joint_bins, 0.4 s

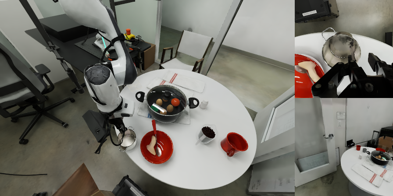R joints -49 60 10 -90 -14 149 -112, 512 -428 100, 0 0 -100, -98 18 0, 30. Camera 775 -556 631, -40 53 -75, 79 61 1

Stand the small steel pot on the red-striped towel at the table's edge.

137 126 121 125 137 132 165 91
